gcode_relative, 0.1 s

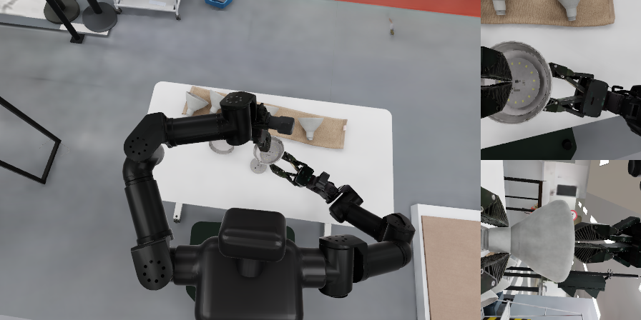R 400 -100 212, 48 87 13, 87 -49 7, 33. L 412 -71 300, -11 -30 -95, -96 28 2, 2. Camera 13 33 1354, 31 -1 -95, 2 -100 1

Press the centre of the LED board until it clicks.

T1 G91 G1 X0.0 Y0.0 Z0.0 A0.0 B0.0 C0.0 S0.0
T2 G91 G1 X-0.1 Y-2.0 Z-6.6 A0.0 B0.0 C0.0 S0.0
